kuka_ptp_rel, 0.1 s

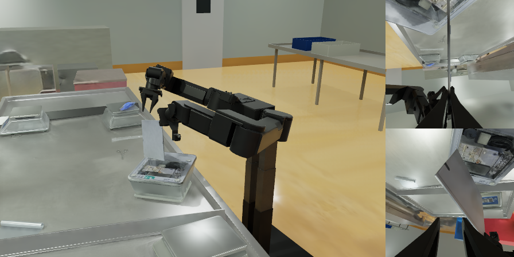R joints -113 59 84 -114 78 -1 -77, 508 -195 372, 41 36 -84, -82 55 -17, 29. L joints 103 -34 -86 104 -81 17 41, 507 -40 359, 10 -82 -56, 99 5 10, 3. Torso joints 120. Base. Camera 1083 1244 843, -46 -82 -34, -87 49 0

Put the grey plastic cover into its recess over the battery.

R: PTP_REL {A1 -1.37, A2 0.06, A3 2.32, A4 0.64, A5 -1.28, A6 2.75, A7 0.35}
R: GRIP(29.7)
L: PTP_REL {A1 -1.06, A2 -1.07, A3 0.00, A4 1.00, A5 1.82, A6 -2.16, A7 -1.25}
L: GRIP(0.0)
